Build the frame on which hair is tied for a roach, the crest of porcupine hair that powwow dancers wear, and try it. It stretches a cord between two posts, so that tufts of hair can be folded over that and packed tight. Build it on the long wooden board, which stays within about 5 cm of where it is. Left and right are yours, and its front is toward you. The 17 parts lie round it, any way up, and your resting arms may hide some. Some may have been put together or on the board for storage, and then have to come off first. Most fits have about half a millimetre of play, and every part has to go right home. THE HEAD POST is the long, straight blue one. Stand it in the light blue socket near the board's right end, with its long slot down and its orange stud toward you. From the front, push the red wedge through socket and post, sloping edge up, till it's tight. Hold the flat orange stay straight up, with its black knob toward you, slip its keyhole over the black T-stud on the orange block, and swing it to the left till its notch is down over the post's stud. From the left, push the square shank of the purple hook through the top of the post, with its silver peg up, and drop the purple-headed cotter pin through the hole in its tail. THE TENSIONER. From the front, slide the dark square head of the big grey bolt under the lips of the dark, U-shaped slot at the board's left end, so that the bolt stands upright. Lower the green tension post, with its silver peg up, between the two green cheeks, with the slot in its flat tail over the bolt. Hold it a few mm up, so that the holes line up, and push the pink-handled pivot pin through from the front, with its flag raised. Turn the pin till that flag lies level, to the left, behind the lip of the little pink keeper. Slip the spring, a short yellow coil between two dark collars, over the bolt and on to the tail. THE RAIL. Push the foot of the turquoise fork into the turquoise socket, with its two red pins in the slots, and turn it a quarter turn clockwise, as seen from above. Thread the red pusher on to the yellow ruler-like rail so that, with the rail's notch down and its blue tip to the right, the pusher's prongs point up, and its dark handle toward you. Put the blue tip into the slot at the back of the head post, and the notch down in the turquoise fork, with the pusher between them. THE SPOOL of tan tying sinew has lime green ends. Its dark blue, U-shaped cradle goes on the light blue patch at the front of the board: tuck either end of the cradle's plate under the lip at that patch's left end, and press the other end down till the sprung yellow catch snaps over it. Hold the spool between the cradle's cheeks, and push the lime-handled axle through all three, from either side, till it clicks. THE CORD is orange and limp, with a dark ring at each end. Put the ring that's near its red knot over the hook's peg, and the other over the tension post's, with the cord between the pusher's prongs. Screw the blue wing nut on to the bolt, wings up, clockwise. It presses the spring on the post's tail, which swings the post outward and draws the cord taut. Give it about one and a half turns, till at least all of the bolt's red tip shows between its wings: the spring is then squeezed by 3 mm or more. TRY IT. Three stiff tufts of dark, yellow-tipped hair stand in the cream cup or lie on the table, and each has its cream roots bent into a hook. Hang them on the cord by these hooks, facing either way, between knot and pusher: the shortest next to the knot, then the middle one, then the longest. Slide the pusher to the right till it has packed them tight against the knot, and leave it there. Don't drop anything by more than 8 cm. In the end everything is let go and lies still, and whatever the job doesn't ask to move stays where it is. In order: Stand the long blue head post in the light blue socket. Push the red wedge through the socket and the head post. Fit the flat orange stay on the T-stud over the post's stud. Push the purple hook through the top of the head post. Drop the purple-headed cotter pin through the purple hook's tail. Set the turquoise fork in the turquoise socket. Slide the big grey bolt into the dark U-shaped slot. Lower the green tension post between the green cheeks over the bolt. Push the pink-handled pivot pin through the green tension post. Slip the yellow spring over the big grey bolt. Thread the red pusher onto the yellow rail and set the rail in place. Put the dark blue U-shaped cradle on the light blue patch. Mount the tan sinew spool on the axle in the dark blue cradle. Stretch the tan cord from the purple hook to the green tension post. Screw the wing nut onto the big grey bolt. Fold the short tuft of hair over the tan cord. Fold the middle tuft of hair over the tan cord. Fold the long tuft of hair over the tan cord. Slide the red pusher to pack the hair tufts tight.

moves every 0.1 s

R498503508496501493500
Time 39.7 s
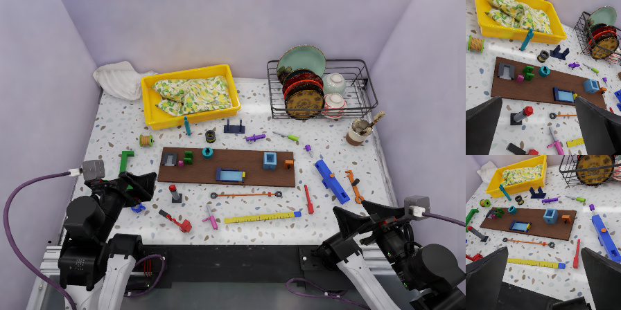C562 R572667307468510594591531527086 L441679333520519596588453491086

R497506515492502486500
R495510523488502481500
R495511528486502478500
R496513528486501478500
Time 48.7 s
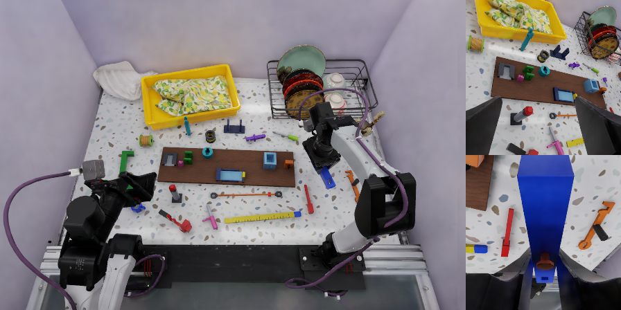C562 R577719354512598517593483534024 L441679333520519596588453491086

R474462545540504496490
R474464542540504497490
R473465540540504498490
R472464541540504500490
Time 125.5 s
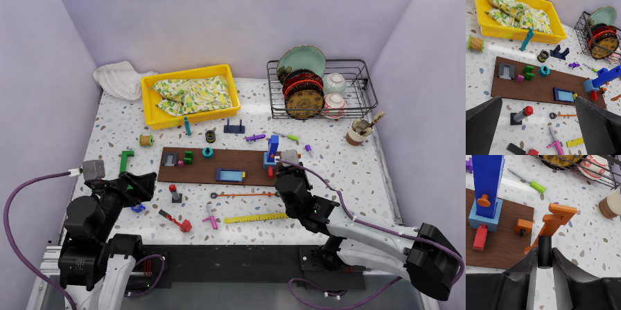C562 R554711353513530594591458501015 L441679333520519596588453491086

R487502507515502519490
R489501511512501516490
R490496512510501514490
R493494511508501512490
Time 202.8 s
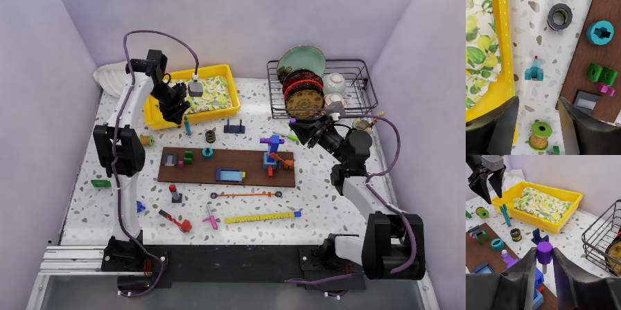C562 R547680377430490571571507570017 L457711404548587510523499403046

R475477480520485507490 L501497501
R478481482518488505490 L501497501
R484479485517491503490 L501497501
R488479488514493502490 L501497501
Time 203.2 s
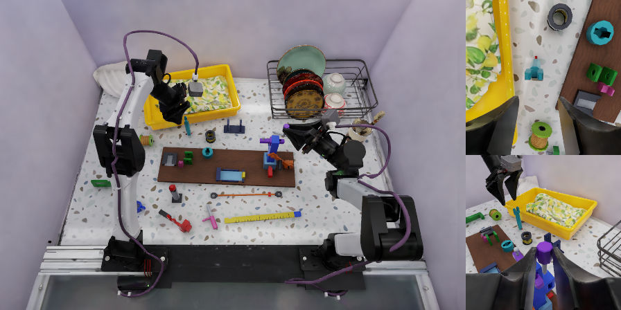C562 R543683374426483565565506576017 L457711404548587510523499403046

R490480490512494501490 L501497501
R491485492509495501490 L501497501
R491488493507495501490 L501497501
R491489493506495501490 L501497501
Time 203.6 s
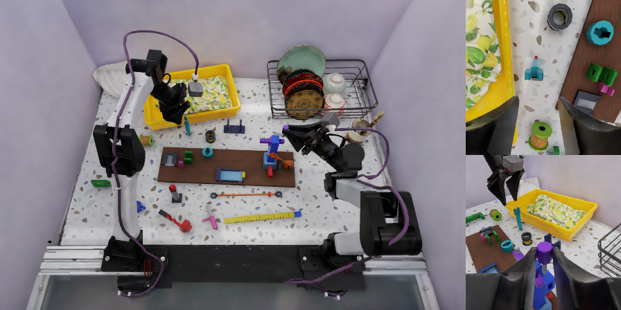C562 R543684374425481564564504577017 L457711404548587510523499403046

R491489494506495501490 L501498501
R491489493506495500490 L501498501
R491488494507495500490 L501498501
R491484493507495500490 L501498501
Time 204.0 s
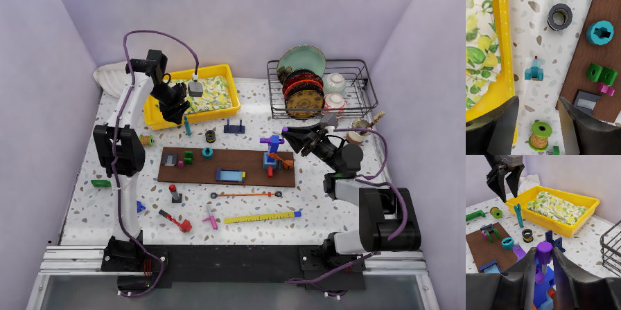C562 R542687374425483564564506577017 L457711404548587510523499403046

R491482494508496501490 L501498501
R491481494508496501490 L501498501
R492481494508496501490 L501498501
R492481494508496501490 L501498501
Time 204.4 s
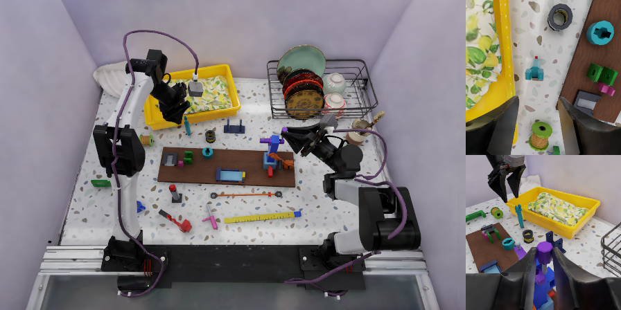C562 R542686373424482563563505577017 L457710404548587511523499403046

R493483495507496500490
R495486496505497500490
R498489498504498500490
R500489500503499500490
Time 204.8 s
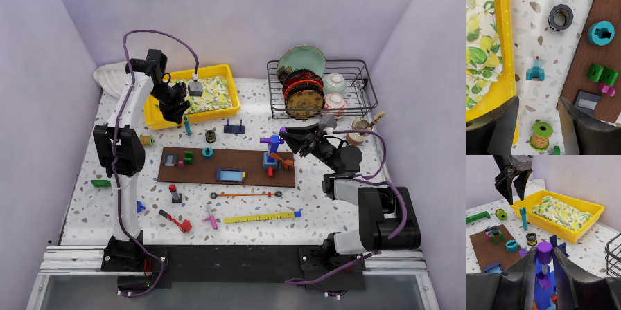C562 R540685372423480560561503579017 L457710404548587511523499403046

R500490501
R501493501
R501498501
R501502501
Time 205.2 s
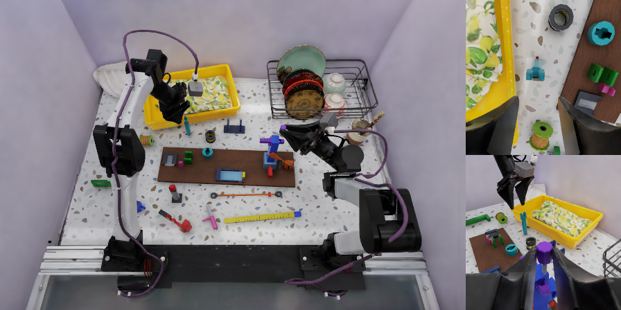C562 R540682372422478559560500580017 L457710404548587511523500403046

R501504501
R501504501
R501504501
R501504501
R501503501
R501503501
R501503501
R501502501
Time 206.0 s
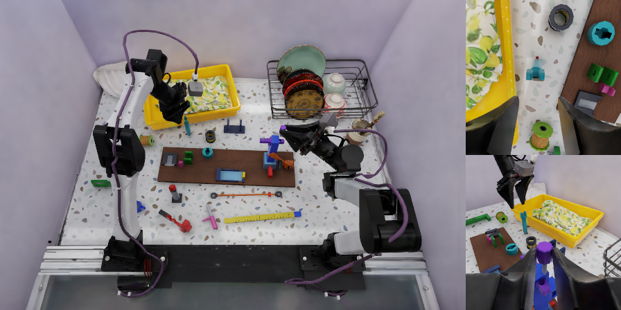C562 R540682372422478559560501580017 L457710404548587511523500403046

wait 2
R501504499499501499490
R500507497498501498490
R500507497498501498490
R500505496
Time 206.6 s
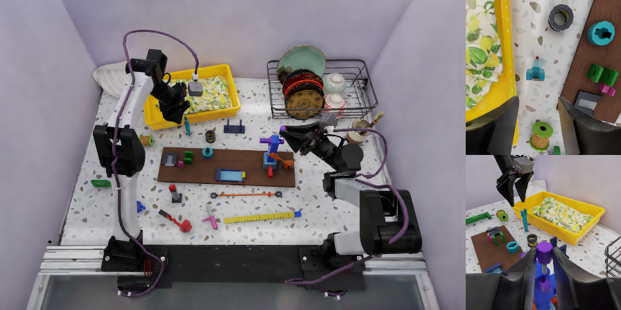C562 R540683372422480559560503580017 L457710404548587511523500403046

R500504496501501498490
R500505496
R500505497
R500507497
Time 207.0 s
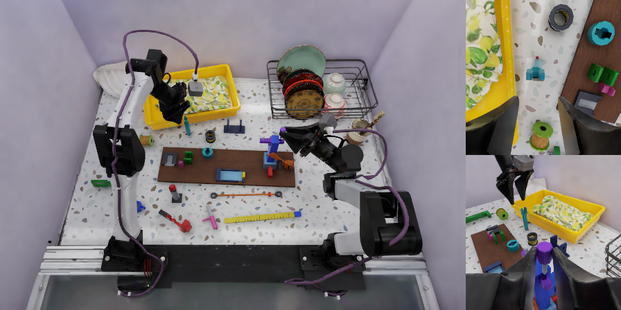C562 R540684372422481560560503580017 L457710404548587511523500403046

R500508498
R500507498
R500505499
R500504499
